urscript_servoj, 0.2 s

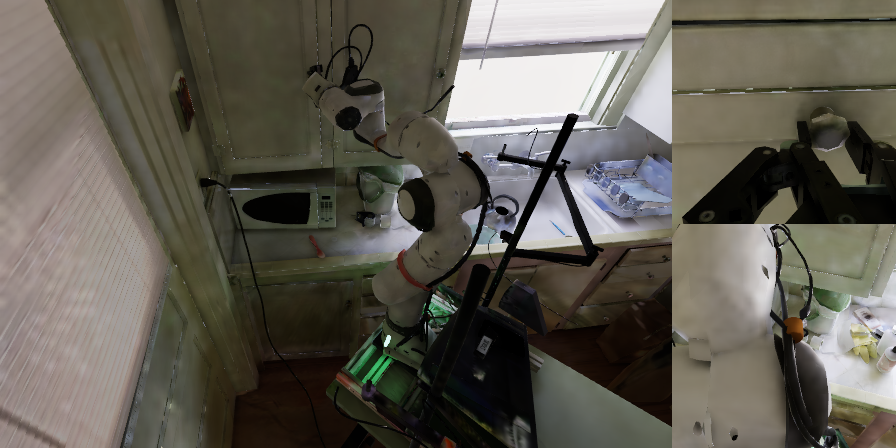R joints -19 -21 -6 -113 -98 177 6, 595 -215 721, 88 -47 -4, -3 2 -100, 33. Camera -270 655 1197, 48 -55 -69, -76 -65 0
servoj([-0.3338, -0.3744, -0.1134, -1.9702, -1.7070, 3.0859, 0.1047])
rq_move(158)

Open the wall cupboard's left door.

servoj([-0.3210, -0.5301, -0.0087, -2.1255, -1.5822, 2.8846, 0.0184])
rq_move(255)
